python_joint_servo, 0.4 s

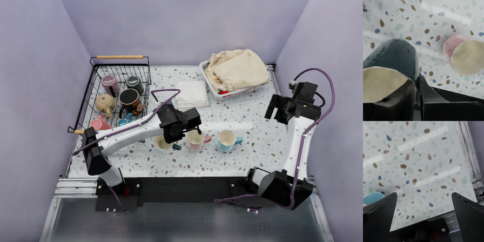R joints -24 64 70 -61 -2 -2, 234 -401 217, 53 -20 -83, -37 -93 0, 85. L joints -65 94 91 -82 -26 -84, 168 49 183, 42 13 -90, 34 -94 3, 7. Camera -183 2 957, 49 1 -87, -1 -100 -1
right.servo_j([-0.420, 1.120, 1.220, -1.069, -0.030, -0.032])
right.gripper.move(0.085)
left.servo_j([-1.137, 1.643, 1.581, -1.433, -0.456, -1.469])
left.gripper.move(0.007)

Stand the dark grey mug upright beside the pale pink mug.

right.gripper.move(0.086)
left.servo_j([-0.957, 1.720, 1.657, -1.493, -0.317, -1.607])
left.gripper.move(0.000)
